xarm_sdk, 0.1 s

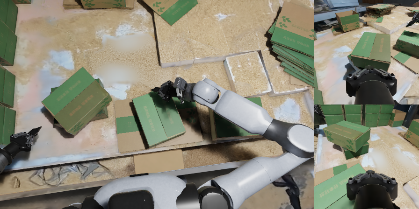R 482 -81 186, 37 67 -65, 90 -42 9, 0. L 357 414 231, 66 -43 -62, -59 -81 -6, 0. Camera 112 -58 1208, 28 -4 -96, -13 -99 0
right.set_servo_cartesian([482.2, -81.4, 186.3, 172.5, -49.2, 71.0])
right.set_gripper_position(0)
left.set_servo_cartesian([357.2, 414.4, 230.8, -174.4, -51.6, -40.4])
left.set_gripper_position(0)

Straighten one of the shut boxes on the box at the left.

right.set_servo_cartesian([488.9, -68.5, 189.0, 172.1, -49.1, 71.2])
left.set_servo_cartesian([360.0, 413.3, 229.9, -174.5, -51.6, -40.8])
